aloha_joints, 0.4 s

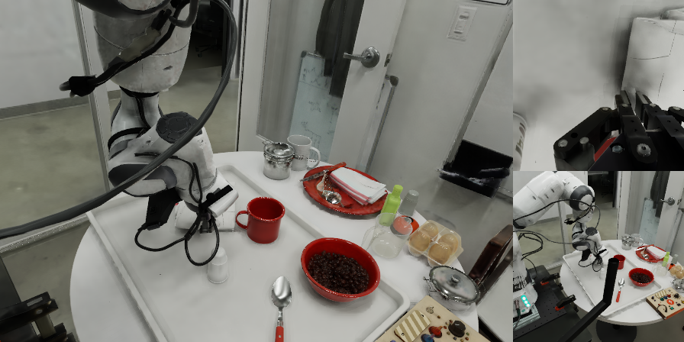R joints -4 56 25 -119 40 199 7, 583 164 35, 36 18 -92, 58 73 37, 9. Camera 179 -327 576, 64 57 -52, 70 -71 9
[-0.063, 0.973, 0.432, -2.070, 0.695, 3.481, 0.114, 0.10]

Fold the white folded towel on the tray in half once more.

[0.254, 0.844, 0.149, -2.052, 0.853, 3.274, 0.166, 0.00]
